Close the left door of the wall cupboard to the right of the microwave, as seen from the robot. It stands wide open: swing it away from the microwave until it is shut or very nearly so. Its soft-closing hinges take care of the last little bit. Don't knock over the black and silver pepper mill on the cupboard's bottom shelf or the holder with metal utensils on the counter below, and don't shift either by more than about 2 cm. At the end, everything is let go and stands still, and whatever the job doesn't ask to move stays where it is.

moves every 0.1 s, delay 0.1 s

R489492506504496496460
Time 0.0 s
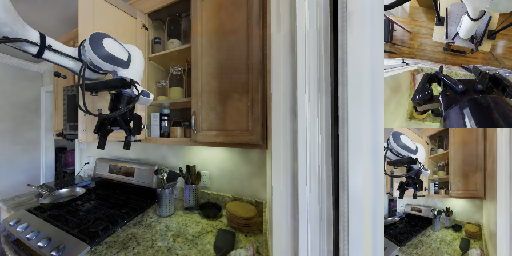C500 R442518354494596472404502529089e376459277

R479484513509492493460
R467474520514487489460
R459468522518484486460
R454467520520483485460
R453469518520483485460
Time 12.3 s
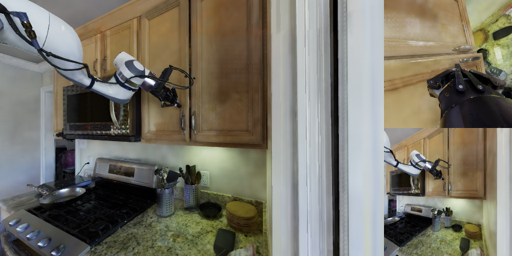C500 R484470448570551551462586467001e392459309

R508492499
R507492497
R505492496
R505492495
R505492495
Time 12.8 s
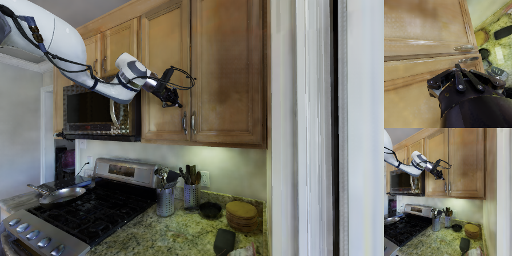C500 R485469449570550551462586467001e393459311

R504494495
R503496496
R501499498
hold
R498501500
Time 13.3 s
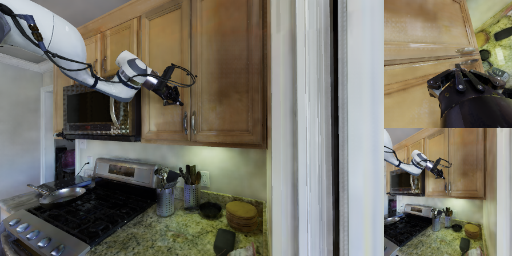C500 R487468448571550550462586468001e393459311

R498501500
hold
hold
hold
hold
R491493493501500500540
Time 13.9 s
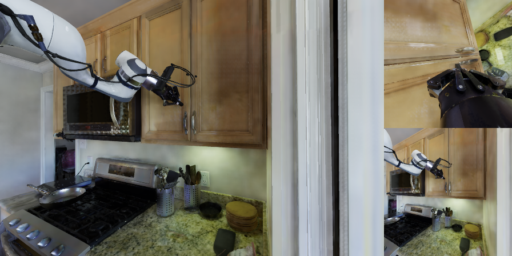C500 R486468448571550550461586468001e392459310

R482486486501500500540
R469475476500500500540
R458469467500500501540
R456471464500500501540
R458477465500499502540
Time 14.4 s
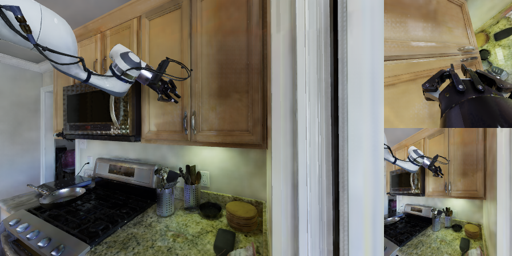C500 R479458444571549550463587469038e389458306

R471490473499499502540
R482501482499499502540
R491508489499500502534
R494511494500499502525
R495510495500499502516
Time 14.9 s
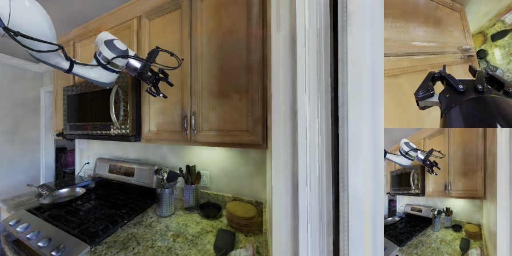C500 R472454438571549550463587468081e384457300

R495507495500499502508
R495504495
R496501496
R498500497
hold
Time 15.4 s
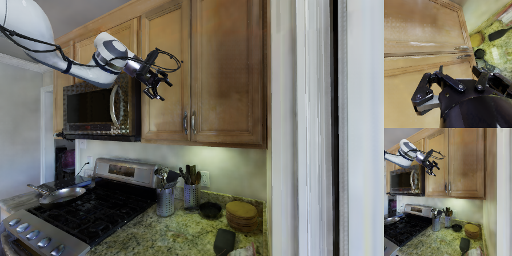C500 R471456437570551550461586467089e383457299

hold
R501500502
R501500503
R501500503
R501499502
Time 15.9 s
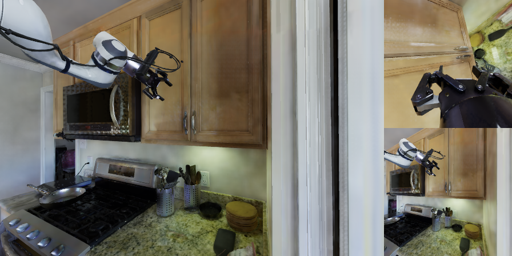C500 R471456437570550550462586467089e383457298

R501499502
R501499502
R501500502
R501500502
R501500502
R501500502
R501499502
R501499502
hold
R500498501
R500498501
R500498501
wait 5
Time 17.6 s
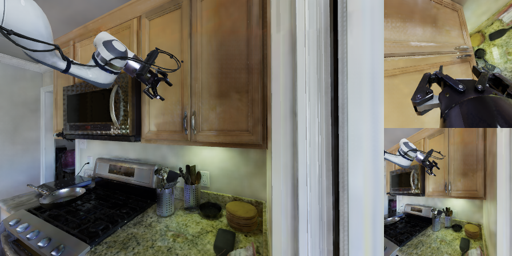C500 R471455437570550551462587468089e383457299

hold
hold
hold
hold
hold
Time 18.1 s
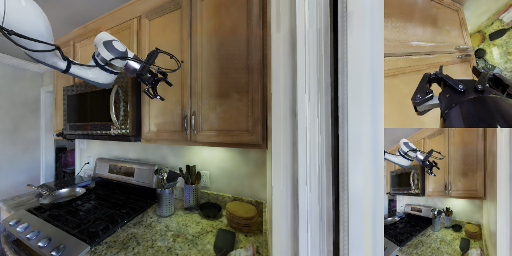C500 R471455437570550551462587468089e383457299

done
